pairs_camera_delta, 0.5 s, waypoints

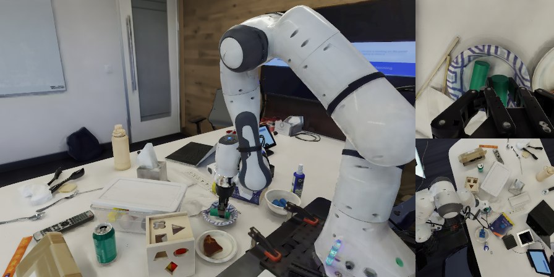R 62 299 962, -2 87 50, -22 48 -85, 29. Camera 661, 2 -94 -34

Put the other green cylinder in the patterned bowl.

position x=-1 y=+11 z=+12 rotation rx=+1.0 ry=+0.6 rz=-0.4 grip=-29
